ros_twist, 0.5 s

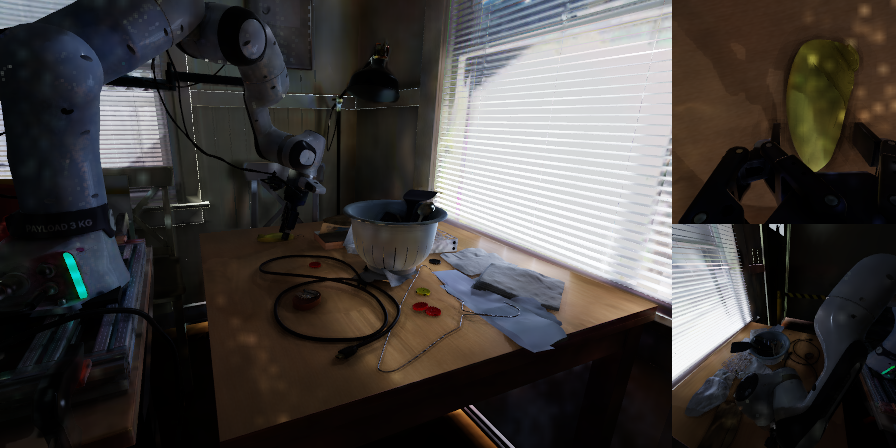R 474 413 16, -32 6 -94, 18 98 0, 69. Camera 154 -671 373, 41 87 -28, 90 -43 1

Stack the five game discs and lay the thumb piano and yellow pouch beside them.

twist: {linear: {x: 0.018, y: -0.036, z: 0.110}, angular: {x: 0.01, y: -0.06, z: 0.14}}
gripper: {position: 0.069}
